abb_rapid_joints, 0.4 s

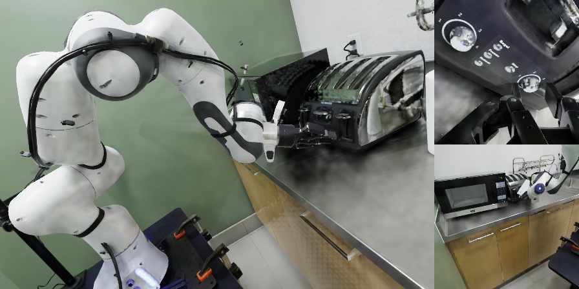R joints -54 39 48 -125 -142 120 -93, 673 -169 306, 72 -58 -38, -16 -68 72, 34. Camera 129 -585 658, 36 87 -34, 79 -48 -38
MoveAbsJ [-53.6,38.9,47.7,-125.5,-141.8,120.2,-93.2], vmax, fine, tool0;
g_MoveTo 33.5;

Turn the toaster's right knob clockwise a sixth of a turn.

MoveAbsJ [-52.4,39.1,46.8,-124.9,-141.6,120.0,-93.3], vmax, fine, tool0;
g_MoveTo 34.4;
